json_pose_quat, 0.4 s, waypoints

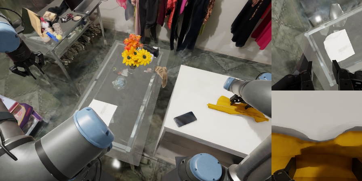R 410 -708 82, 0 0 -100, -35 -94 0, 88. L 357 457 503, -1 -1 -100, 76 -65 0, 36. Camera -95 -11 1031, 56 2 -83, 1 -100 -2
{"right": {"position": [0.410, -0.708, 0.082], "rotation": [0.001, -0.984, 0.177, 0.002], "gripper": 0.088}, "left": {"position": [0.357, 0.457, 0.503], "rotation": [0.002, 0.907, 0.421, -0.004], "gripper": 0.036}}

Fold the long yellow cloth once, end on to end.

{"right": {"position": [0.424, -0.712, 0.084], "rotation": [0.000, -0.984, 0.177, 0.001]}, "left": {"position": [0.357, 0.457, 0.504], "rotation": [0.002, 0.907, 0.421, -0.003], "gripper": 0.035}}
